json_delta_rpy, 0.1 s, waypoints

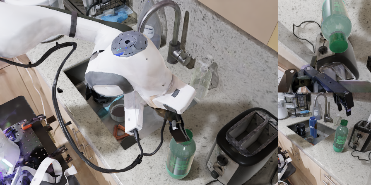R 472 -487 300, 34 -25 -91, 58 82 -1, 88. Camera 112 -736 969, 39 49 -78, 78 -62 0

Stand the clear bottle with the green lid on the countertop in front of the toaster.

{"arm": {"position": {"x": -7.8, "y": 8.2, "z": 20.1}, "rotation": {"roll": 0.4, "pitch": -0.6, "yaw": 0.6}}}
